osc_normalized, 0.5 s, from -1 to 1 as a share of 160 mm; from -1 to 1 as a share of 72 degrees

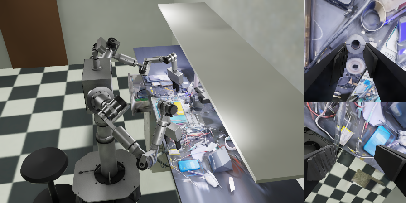R 349 -453 111, 24 3 -97, 58 -80 12, 72. L 520 262 30, 13 6 -99, 43 -90 0, 31. Camera 68 -1616 1218, 11 82 -56, 99 -14 0

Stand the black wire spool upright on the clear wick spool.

[0.000, 0.000, 0.000, 0.000, 0.000, 0.000, -1.00, -0.328, -0.152, 0.013, 0.001, 0.000, 0.002, 0.24]
